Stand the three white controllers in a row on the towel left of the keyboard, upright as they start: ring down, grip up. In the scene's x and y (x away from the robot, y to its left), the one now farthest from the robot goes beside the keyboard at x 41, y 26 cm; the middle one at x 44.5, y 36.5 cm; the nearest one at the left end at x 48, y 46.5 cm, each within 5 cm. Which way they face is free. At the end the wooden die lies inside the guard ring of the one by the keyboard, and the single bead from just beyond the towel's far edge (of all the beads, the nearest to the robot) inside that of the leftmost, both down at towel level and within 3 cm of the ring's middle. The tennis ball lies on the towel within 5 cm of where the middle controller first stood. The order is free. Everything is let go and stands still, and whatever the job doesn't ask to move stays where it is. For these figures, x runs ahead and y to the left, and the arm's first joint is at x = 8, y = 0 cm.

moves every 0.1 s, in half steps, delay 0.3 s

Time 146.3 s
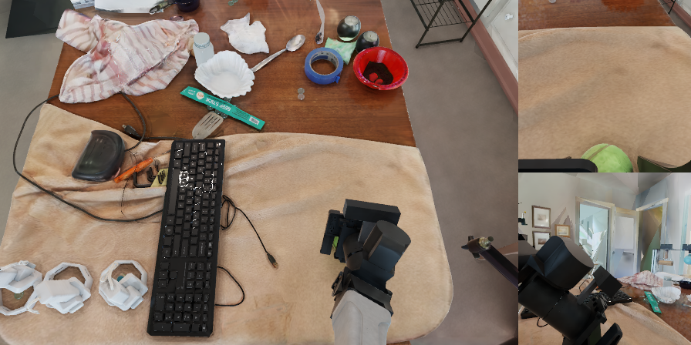C566 R550684294512566574599499485074

R494458472
R494434462
R493424452
R492422443
R489424442
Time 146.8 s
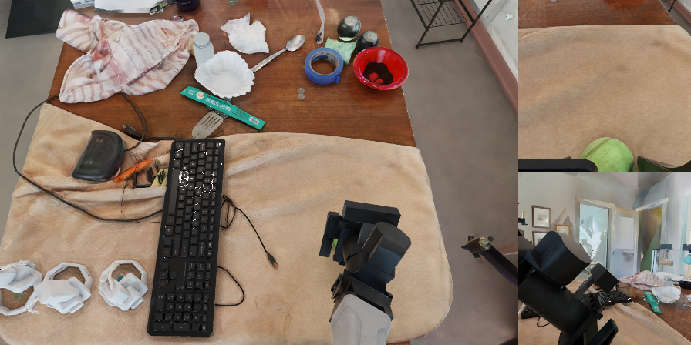C566 R549680291512567574599499484074

R487434454497496503500
R488446462498494505500
R486468475498494505500
R489482483498496505500
R491486493
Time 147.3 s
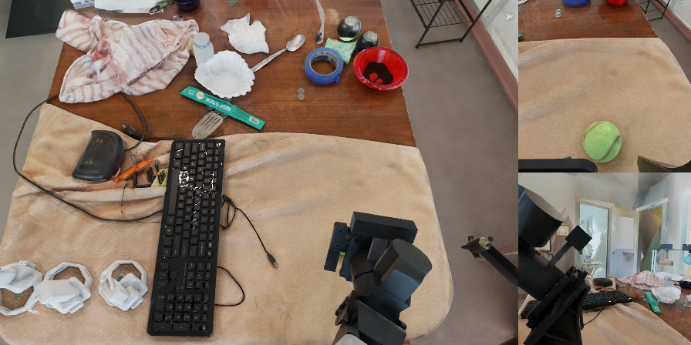C566 R548667283514566574599498483074

R497482497
R499478503506496498500
R501476504506496498500
R502478506506498498500
R504482505
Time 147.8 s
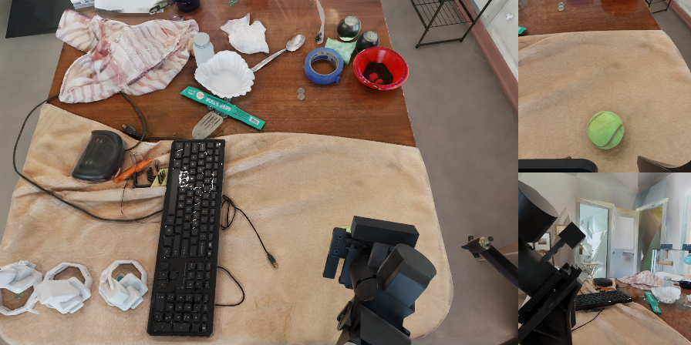C566 R547667280511569572599500484074

R501492502
hold
hold
hold
hold
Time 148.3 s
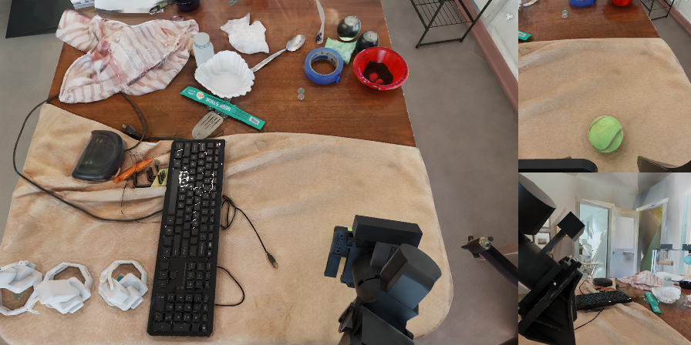C566 R547664281511567574599500485074

hold
hold
hold
hold
hold
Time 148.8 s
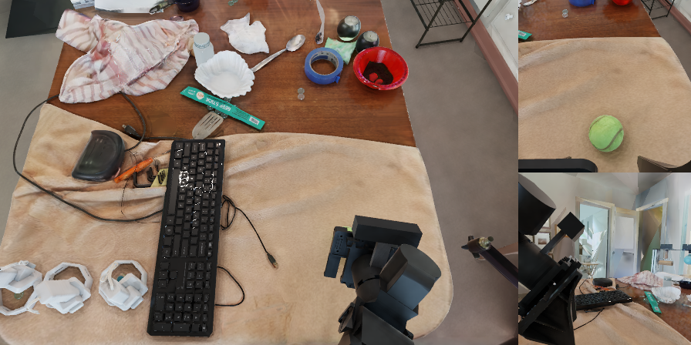C566 R547664281511567574599500485074

hold
hold
hold
hold
hold
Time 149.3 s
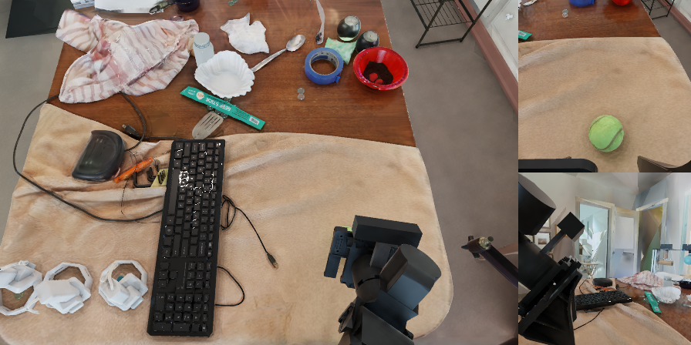C566 R547664281511567574599500485074

done
